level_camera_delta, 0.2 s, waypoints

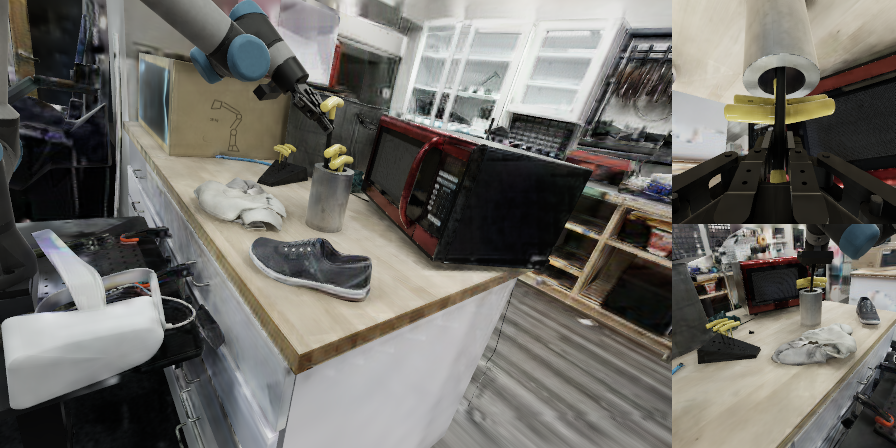R -10 73 795, 75 65 -14, 25 -8 97, 11. Camera 325, 7 37 93, 98 -19 0

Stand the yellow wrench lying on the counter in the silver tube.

R500506501500500500490
